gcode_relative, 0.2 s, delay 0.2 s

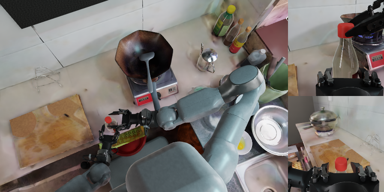R 385 43 272, 45 79 -41, 87 -50 -1, 59. L 394 47 165, 80 -47 -37, -51 -86 0, 64. Camera 93 -4 1312, 30 -15 -94, -45 -90 0

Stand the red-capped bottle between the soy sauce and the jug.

T1 G91 G1 X2.2 Y2.4 Z-2.0 A0.1 B0.4 C0.1 S55.7
T2 G91 G1 X0.0 Y0.0 Z0.0 A0.0 B0.0 C0.0 S23.2
